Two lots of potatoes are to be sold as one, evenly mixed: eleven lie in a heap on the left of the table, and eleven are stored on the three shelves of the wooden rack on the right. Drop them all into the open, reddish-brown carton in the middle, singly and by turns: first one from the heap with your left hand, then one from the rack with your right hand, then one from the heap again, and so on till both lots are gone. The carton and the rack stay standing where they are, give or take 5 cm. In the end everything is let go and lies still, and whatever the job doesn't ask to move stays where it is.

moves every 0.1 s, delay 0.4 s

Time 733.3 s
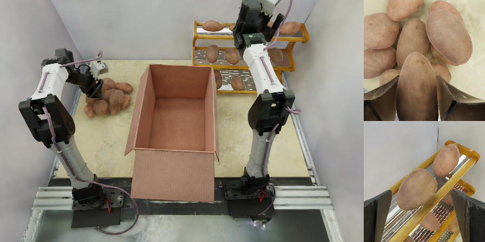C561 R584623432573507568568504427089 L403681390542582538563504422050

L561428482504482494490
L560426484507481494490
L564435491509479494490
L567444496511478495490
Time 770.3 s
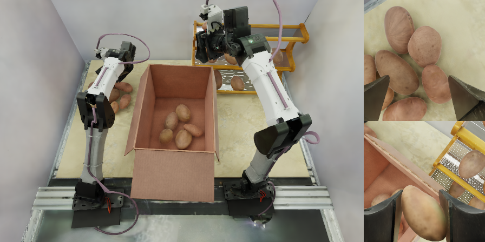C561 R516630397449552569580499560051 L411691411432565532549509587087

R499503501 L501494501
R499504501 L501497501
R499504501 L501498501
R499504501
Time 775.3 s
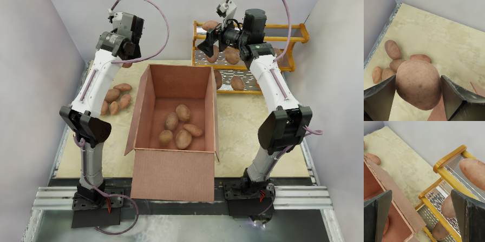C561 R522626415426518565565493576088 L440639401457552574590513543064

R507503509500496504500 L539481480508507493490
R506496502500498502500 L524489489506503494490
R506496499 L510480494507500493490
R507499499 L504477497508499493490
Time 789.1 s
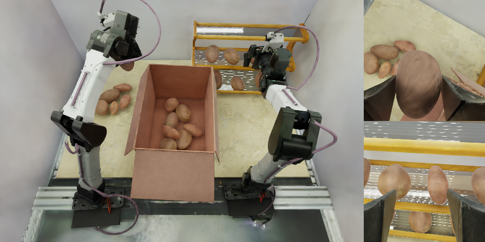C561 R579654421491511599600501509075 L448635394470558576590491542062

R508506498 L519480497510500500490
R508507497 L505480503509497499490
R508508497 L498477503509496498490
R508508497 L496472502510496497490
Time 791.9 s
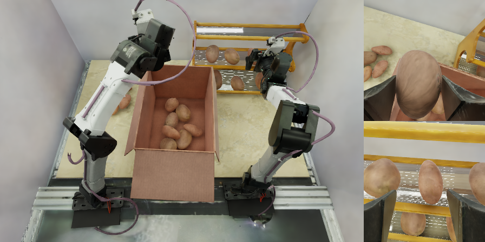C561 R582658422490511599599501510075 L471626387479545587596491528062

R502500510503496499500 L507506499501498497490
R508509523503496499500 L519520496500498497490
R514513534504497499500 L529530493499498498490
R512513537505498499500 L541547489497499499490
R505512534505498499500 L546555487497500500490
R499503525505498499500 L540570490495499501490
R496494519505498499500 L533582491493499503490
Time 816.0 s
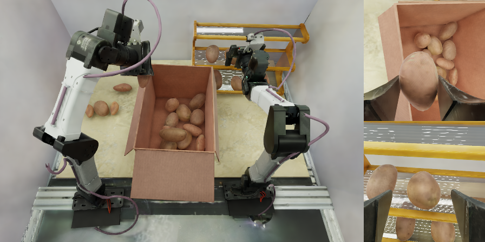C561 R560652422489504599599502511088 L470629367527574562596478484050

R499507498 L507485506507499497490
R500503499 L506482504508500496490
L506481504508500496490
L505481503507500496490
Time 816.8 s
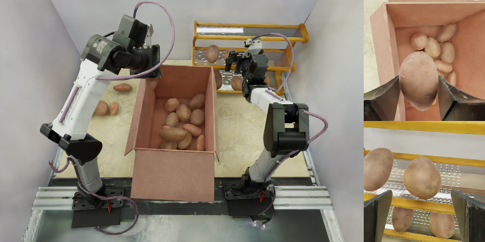C561 R561660421487511599599501513088 L474632369525574563597480486050

R500498500 L497495496
R500498500 L497497496
R500498500 L498499497
R500498500 L499501498
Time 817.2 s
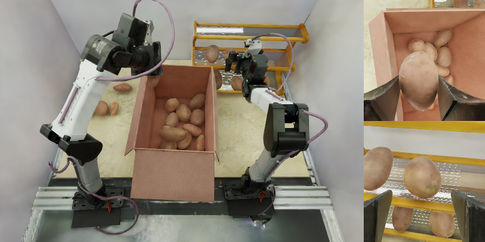C561 R561660421487511598599501513088 L475630370526571566597478485050

R500498500 L500504499
R500498500 L500505500
R500498500 L500505500
R500498500 L500505500
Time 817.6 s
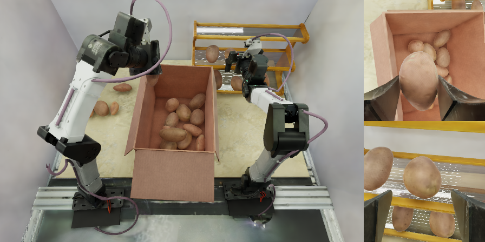C561 R561660421487511598599501513088 L474628369527569567596477485050

R500498500 L500505500
R500498500 L500505500
R500498500 L500505500
R500498506503500500500 L505506505501497500490
R501499512505500500500 L510507510503494499490
R500516522503500500500 L522524507502493500490
R498533531500500500500 L532533502502493500490
R496529537 L541549495502494502490
R496514539 L545554491502495501490
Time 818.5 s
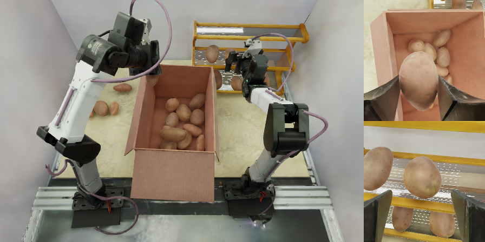C561 R561660422487510599599501513088 L474630369525571566597479487050

R496497533504500500500 L542557489503495501490
R495496527503500500500 L538558489503495501490
R494495517 L529551491504495501490
R495495511 L523547493503496501490
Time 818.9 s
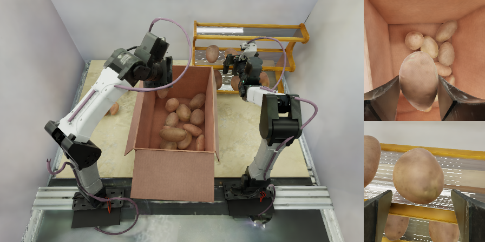C561 R561671431487513598599502513088 L485650366518577561598485490050

R494496506 L516535498503497501522
R494497506 L510527501503497501522
R494497506 L504517504503497502521
R494497506 L498516503501497504500
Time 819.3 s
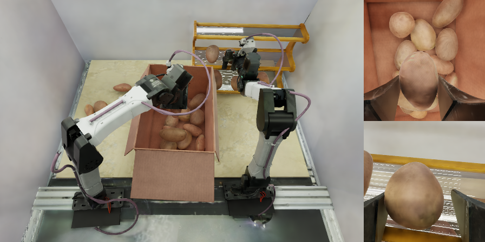C561 R561671436487511599599501513088 L494668359514580559599490490050

R494498504501500500460 L489508501500496507500
R496500502500500500460 L482502500500495510500
R498501501500500501460 L476482501503493510500
R500501501500500500460 L471460504506492510500
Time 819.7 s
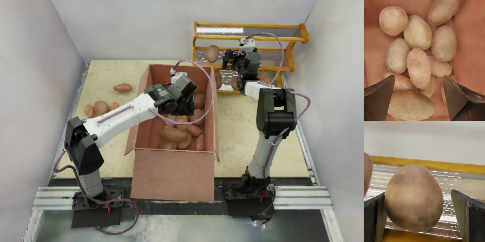C561 R561670437487510599599501513088 L498673358514578561599489491071

R500495502503500500460 L470434510511491505500
R500489503505500500460 L468419513514490502500
R499466500513499501490 L457417516515488498505
R498444496520498501490 L447418519516486495505
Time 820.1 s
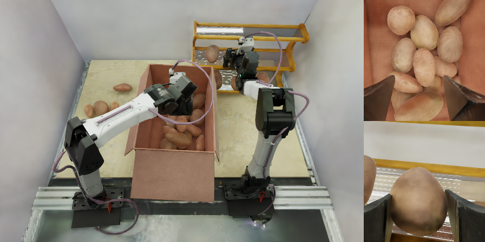C561 R559670437487510599599501513069 L494670358508578563600494495071

R499437481521497501490 L427438521513483494508
R500434465521496501490 L414455524511481493505
R503445446513496501490 L406480523509481494508
R506449436509495501490 L406500523507482494505
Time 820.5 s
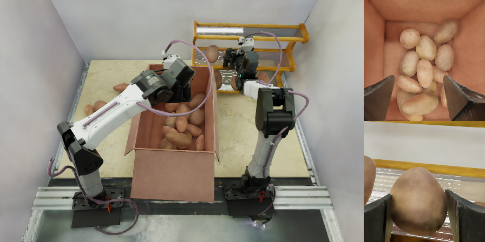C561 R559669438487508599599501513069 L489647363506567574599489502075

R508458426502495501490 L414520522506484496500
R511476418493496501490 L422529524506485495500
R507474413487498501490 L432541524506487497500
R500467413484499501490 L438547525506489498500
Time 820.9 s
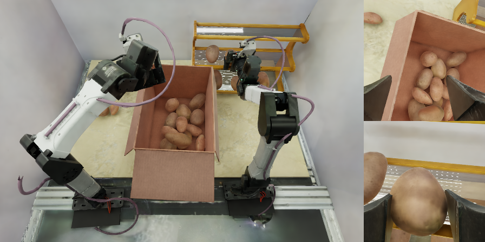C561 R558664427484504599599501516069 L460636368494559580595480523084

R490448420485501500490 L443553525506490499500
R484438427486503499490 L445554525506491500500
R467439438485504498490 L448557522505491500500
R455444444484504497490 L449559519504491501500
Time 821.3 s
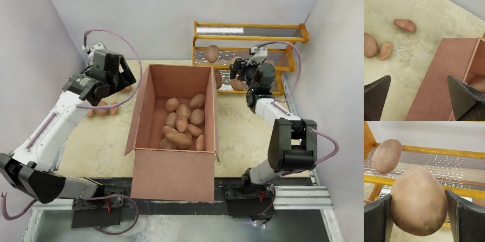C561 R561655406483510598599503517069 L436648372481558579589477539084

R439471453481501496490 L457557516502492501500
R432493461478500494490 L463557513499494502500
R437508470480499493490 L475546510497497501500
R444513477483500493490 L483535507497499501500
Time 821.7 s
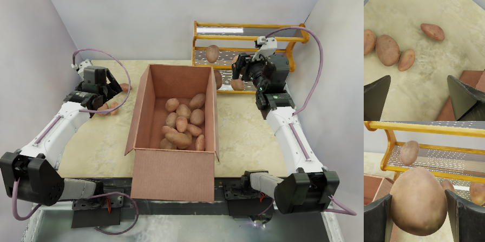C561 R553632387482519597598503518069 L417669375469559575583477552084

R467509482490502495490 L491519506
R482498487496503498490 L495512504
R498490493501505500490 L496510502
R505487498503505502490 L496511500
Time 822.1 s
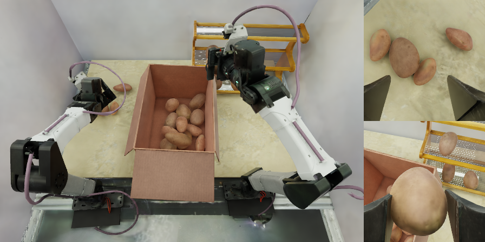C561 R525625375474536589596502528069 L406685377463560570578479559084

R506488501504504502490 L497511499497501501500
R505489501504503502490 L498509498
R504488501504503502490 L500504499
R504489501504503503490
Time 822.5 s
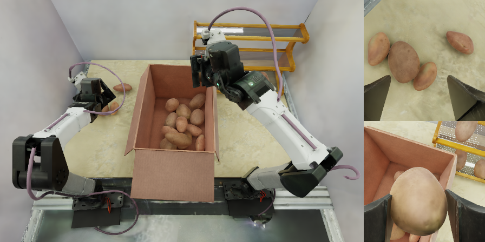C561 R517629370475546585596499529069 L405686378463559571578478559084

R503489501503502503490
R502489500503501503490
R501490500503500502490
R501491500503500502490
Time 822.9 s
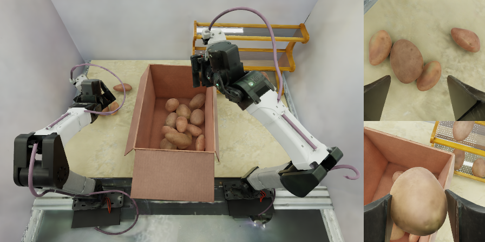C561 R517629370477546586596498527069 L405689378463561570579480559084

R501493500503500502490
R501493500
R501495500
hold
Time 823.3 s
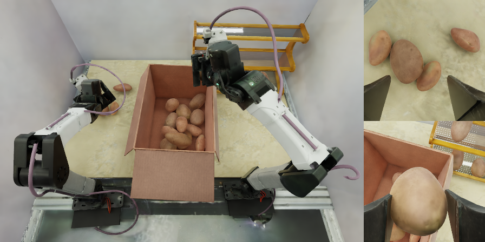C561 R518628370477545586597499526069 L405689378463561570579480559084

R500503501
R500505501
R500506501
R500506501
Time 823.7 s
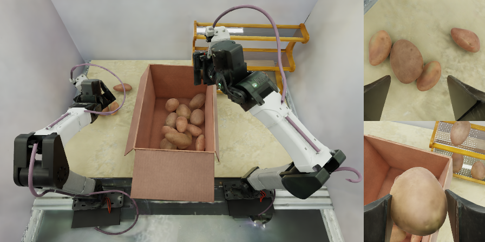C561 R518625370476541588597501526069 L405689378463561570579480559084

R500506501
R500505501
R500506501
R500505501
R500512498496504499490 L500510489492497497500
R500518494493507499490 L501520477483495494500
R489532485489508499490 L501523472473490489500
R476547476485507499490 L500520473468487486500
R461562467481505498490 L498514488466483483500
R455571462479505497490 L496513496465481481500
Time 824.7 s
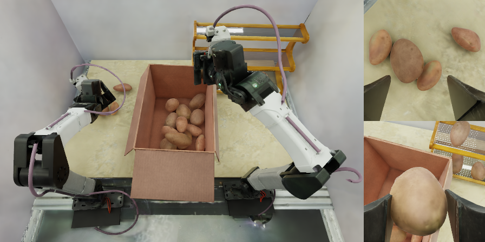C561 R518625370478541588597501524069 L405691376463564567578482560084

R455574460478506497490 L490525511470481482500
R458575459479506497490 L486538519475482484500
R468575459480506497490 L490545504480488489500
R476575459482506496490 L496544492484492492500
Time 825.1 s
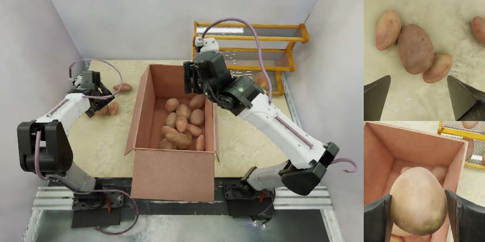C561 R507638362479552583597504522069 L403694378465583543566489574084

R487567463485505495490 L502531482489496495500
R493558467487504495490 L504520486493498496500
R498542476490503496521 L504515488494499497500
R499529482493503497521 L504512489495499498500
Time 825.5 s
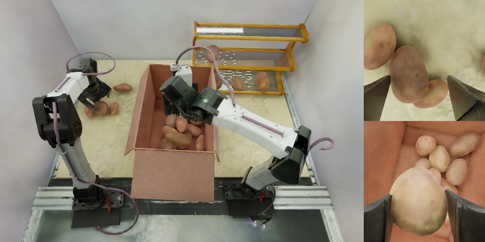C561 R493659350481568571598506521069 L397707384471593520553498584084

R500518488495501497520 L504510490496500498500
R503516489496499495500 L504508491496500499500
R509511494497498491500 L504507491496500499500
R513505499498496489500 L504506491496500499500
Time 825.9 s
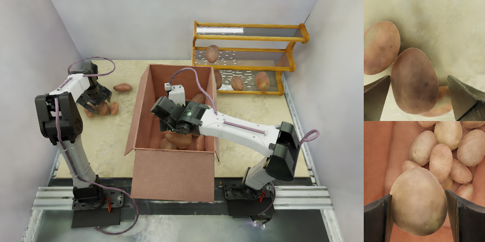C561 R490672343484574565598506517086 L397710383472594518553500585084

R515487512502495490500 L503506491496499499460
R517470525506495491500 L502505492497499499460
R519448541511495495500 L502504494498499499460
R521434550514494498500 L501503497499500499460
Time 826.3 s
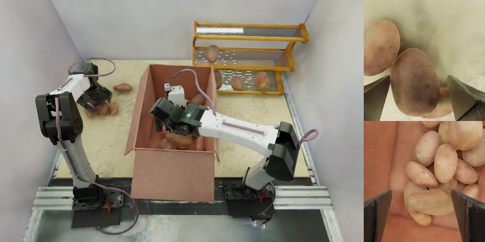C561 R489672343483573566598507518088 L397710383472595517553500585084

R527430552516493502500 L501503494497500499460
R530427551517492506500 L502503492496500499460
R535429550518490510500 L502490492497500499490
R536431551519489513500 L501478493498500500490
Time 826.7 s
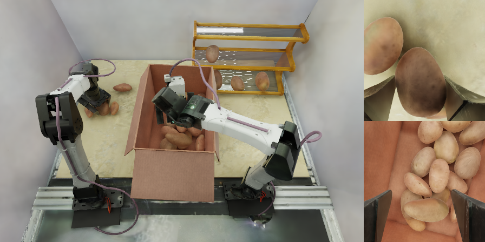C561 R492661355482567572598504521088 L397711381473595516552501585065

R543443551520489515500 L504455493501500500490
R547455550520489517500 L507433495504501500490
R553473548520490517500 L517409501510505502490
R555487547519490516500 L526388509518508503490
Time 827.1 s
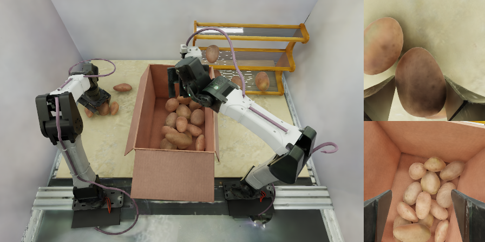C561 R504641374476550583597510522088 L397711381473595515552501585065

R555495548520490515500 L538380508522511504490
R555496548522490515500 L544383502522513504490
R554507551524493512500 L546392495521513504490
R554523555523496510500 L545399492520513505490
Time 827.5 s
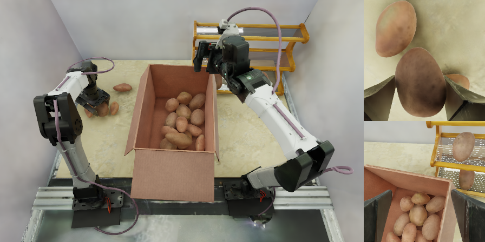C561 R527631392472528592595523522088 L400699378474596513553503585065

R538554556515499506500 L544401491522512505490
R525573556509502504500 L544400491524512506490
R494565547505501501500 L544400491526512505490
R473552539503500500500 L545400491527512505490
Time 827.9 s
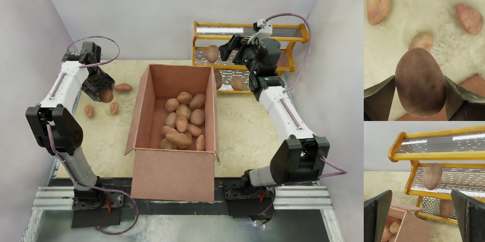C561 R551634409473504596593529525088 L416673379477592532565490575065

R464524525503499499500 L549408496528511505490
R462503516504498499500 L553416500528510505490
R477491511504499499500 L561428500528509504490
R491489509503500499500 L566438501527509502490
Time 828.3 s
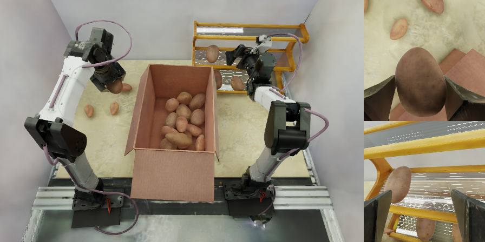C561 R557659425477501597593530522088 L434652378481585549576481562065

R497497507 L562458500521507502490
R496503505 L554468500518505501490
R496505505 L534475502515501500490
R495505505 L519480503512499500490
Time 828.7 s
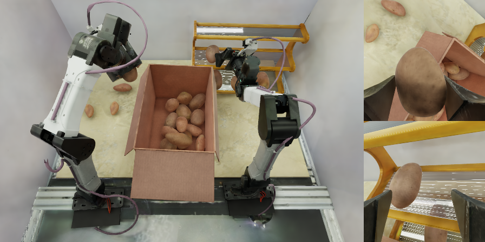C561 R548659428475498597592529524088 L452634376488573567584472546065

R495505504 L505476506512497499490
R496507502 L500474508512497498490
R496508500 L499474508512497498490
R496507499 L500474507511497497490
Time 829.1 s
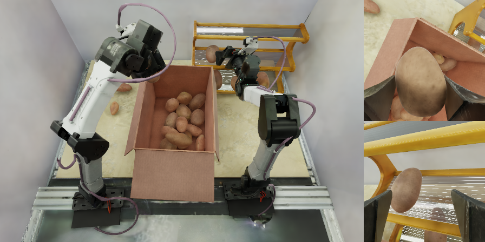C561 R549658429476496597593529524088 L471633374493568573590472534065

R497505499 L500474507511498497490
R498502499 L500474507511498497490
L501475506511498497490
L501477504509499497490
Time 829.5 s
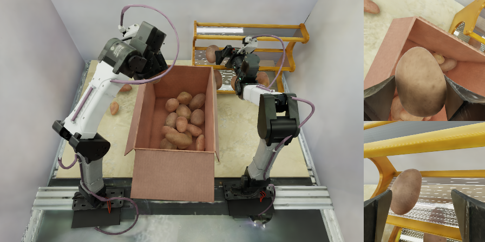C561 R548659430476497597593528524088 L471633374492567573590473534065

L500481501507499497490
L498484499504500498490
L497490498
L497493497
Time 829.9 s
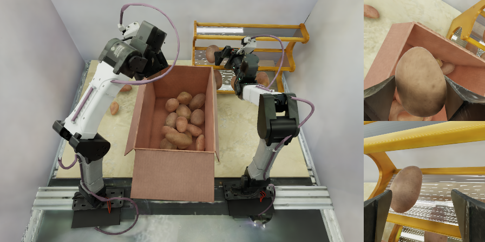C561 R548660429475499597593528524088 L472631376491563577589471535065

L497501497
L498504497
L498504497
L498503497
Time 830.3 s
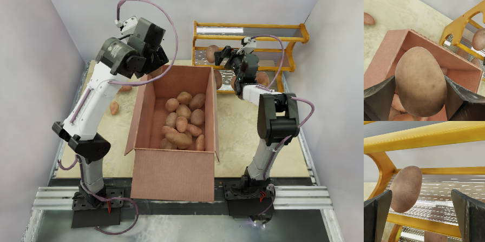C561 R548660429475499597593528524088 L472627377492559580588467534065

L498503497
L499502498
hold
hold
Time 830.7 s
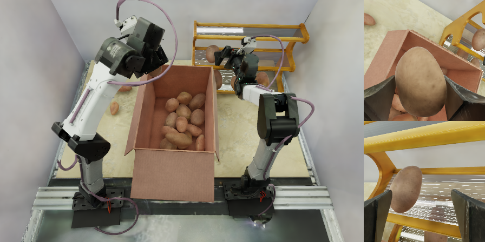C561 R548660429475499597593528524088 L472627377492559580588467533065

hold
hold
hold
R498496503505501494500 L506502504502498497490
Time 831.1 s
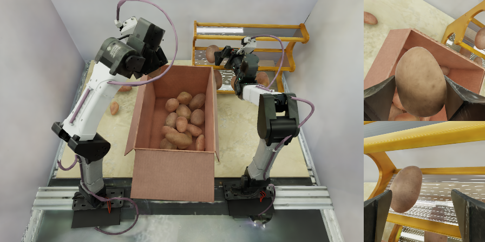C561 R548660429475499597593528524088 L471627376491560579589469534065

R496492506510502488500 L512505507503495495490
R484494511512501482500 L527523508502494495490
R474499515513501479500 L542539509501494495490
R468505517510501481500 L553564508499494498490
R469508516509501484500 L557577508498494499490
R482512518506502489500 L551589510498494501490
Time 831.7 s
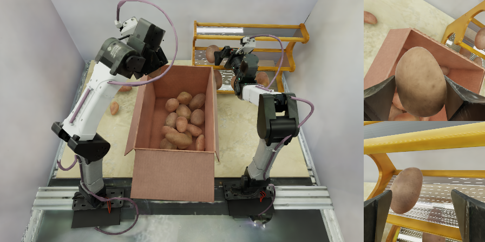C561 R547659430475496597594523525088 L472628377491560579588467534065

R493516521504503493500 L546597511497493503490
R501516520503503496500 L535593509497494505490
R503514516502503498500 L528584508497494505490
R503506510502503499500 L518564506499495505522
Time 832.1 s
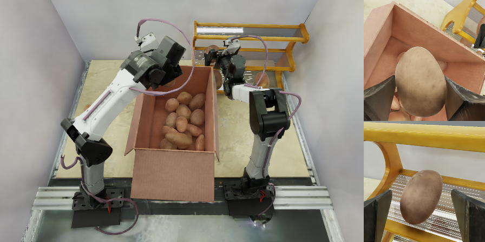C561 R535662433470493595595504530088 L485643375491563577587468536065

R503498506503503500500 L511547505500495504522
R503494504503502500500 L504532503500496505521
R502495503502502500500 L499530499498498507500
R502497503 L492527493495500511500
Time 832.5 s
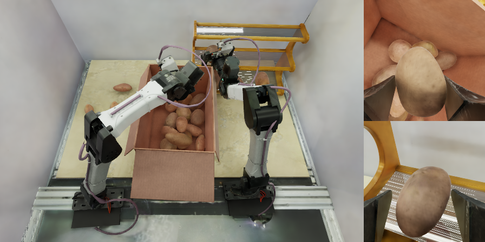C561 R533669438470494595596500530088 L496669376487568572588474540065

R502497503 L487522490493502513500
R502498503501502500460 L479503488492505514500
R501500502501501500460 L473483486491507514500
R500502501500501500460 L467456488492510511500
